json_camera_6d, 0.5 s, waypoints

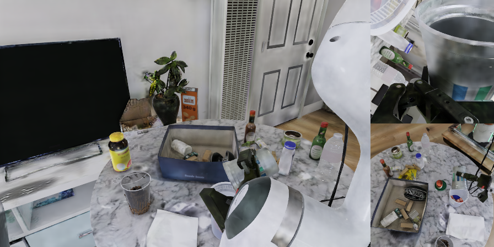R 197 111 592, 36 -35 87, -49 -86 -15, 77. Camera 595, -2 -89 -45
{"arm": {"position": [0.197, 0.111, 0.592], "rotation": [-0.798, 0.368, 0.477, -0.485, -0.862, -0.147], "gripper": 0.077}}

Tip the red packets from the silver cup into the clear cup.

{"arm": {"position": [0.197, 0.113, 0.591], "rotation": [-0.796, 0.367, 0.482, -0.485, -0.862, -0.145], "gripper": 0.076}}
